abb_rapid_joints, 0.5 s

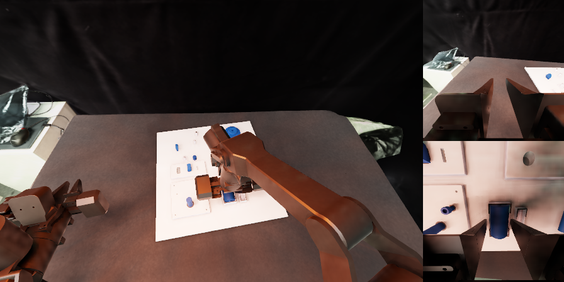R joints 26 117 88 -59 1 17, 354 -82 35, 5 0 -100, 14 -99 1, 43. L joints 10 63 19 26 -1 0, 340 313 138, 93 18 -31, 19 -98 0, 23. Camera 164 -24 556, 59 -2 -81, -2 -100 1
T_ROB_R: MoveAbsJ [25.9,116.7,87.9,-58.6,1.1,17.5], vmax, fine, tool0;
T_ROB_R: g_MoveTo 43.3;
T_ROB_L: MoveAbsJ [10.1,63.0,18.7,26.3,-0.5,0.2], vmax, fine, tool0;
T_ROB_L: g_MoveTo 23.0;

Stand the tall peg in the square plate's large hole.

T_ROB_R: MoveAbsJ [25.9,115.5,91.0,-62.8,1.1,17.5], vmax, fine, tool0;
T_ROB_R: g_MoveTo 44.3;
T_ROB_L: g_MoveTo 23.1;
